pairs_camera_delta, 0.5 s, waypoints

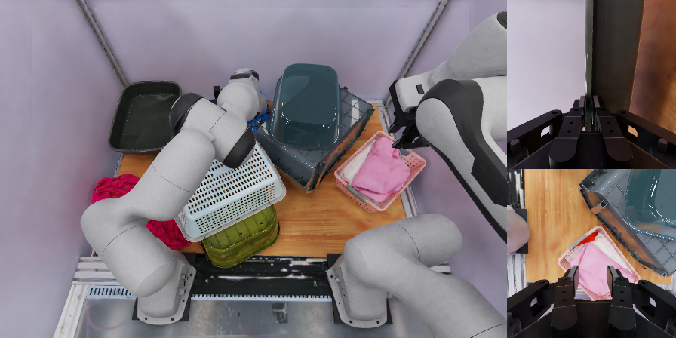R 354 -82 678, -4 35 93, -6 -93 35, 34. L -281 -227 1093, -99 11 -7, -1 48 87, 8. Camera 953, -1 -50 -86

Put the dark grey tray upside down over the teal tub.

R: grip=-1 | L: position x=+3 y=-17 z=-32 rotation rx=-1.6 ry=-2.0 rz=+0.2 grip=-7
